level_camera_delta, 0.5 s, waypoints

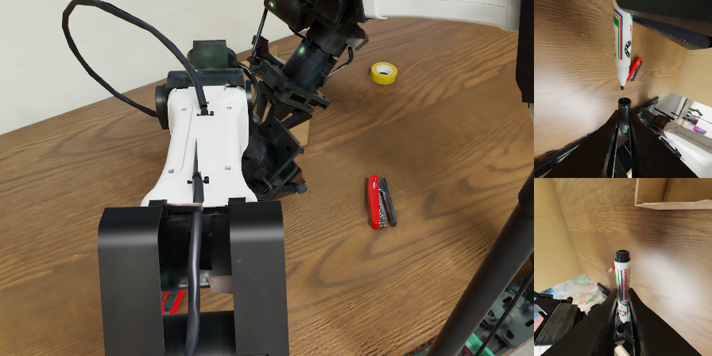R -6 516 524, -55 75 -37, 66 66 36, 14. L 35 510 424, 54 79 30, 68 -62 39, 14. Camera 694, 0 76 65, 100 0 0

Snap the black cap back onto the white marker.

R500500500500500500486 L501505500498501498486
